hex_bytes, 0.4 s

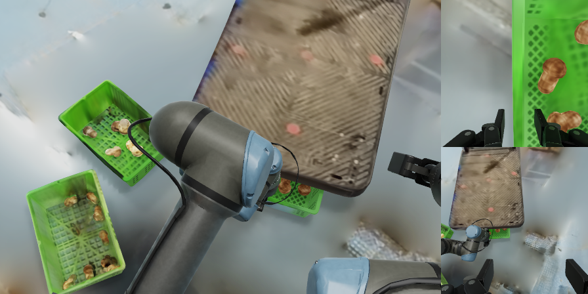R 308 633 288, 17 86 48, 94 1 -35, 88. L 129 1383 560, 3 100 9, 31 -9 95, 40. Camera 1484, 0 88 47, 100 0 0

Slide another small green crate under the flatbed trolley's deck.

8008008008008008000008B97BD5217FA7FC81F8D0
